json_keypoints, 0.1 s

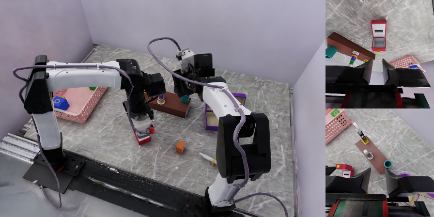R 382 -73 177, 54 62 -57, 74 -67 -1, 47. L 233 59 138, 6 2 -100, -66 75 -2, 32. Camera -211 -204 799, 59 21 -78, 33 -95 -1
{"right": {"points": [317.0, -146.7, 244.9, 357.4, -50.5, 176.8, 407.4, -95.3, 176.2]}, "left": {"points": [225.3, 56.2, 258.2, 215.6, 78.6, 137.8, 250.1, 39.7, 139.0]}}

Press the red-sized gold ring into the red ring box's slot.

{"right": {"points": [297.3, -113.4, 188.1, 358.5, -10.0, 155.7, 404.2, -58.1, 156.4]}, "left": {"points": [220.2, 56.5, 291.6, 212.9, 80.1, 171.3, 247.8, 40.6, 173.0]}}
